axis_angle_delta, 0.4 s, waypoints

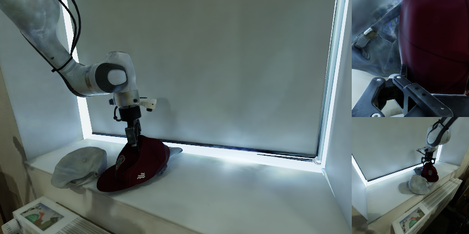R 619 -114 104, 5 -7 -100, -94 -35 -2, 76. Camera 69 -460 362, 92 31 -23, 30 -95 -7

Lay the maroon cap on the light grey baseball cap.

position: 0.6 -1.3 4.6; rotation: -0.88 -0.14 -0.46 2.1; gripper: 3.6
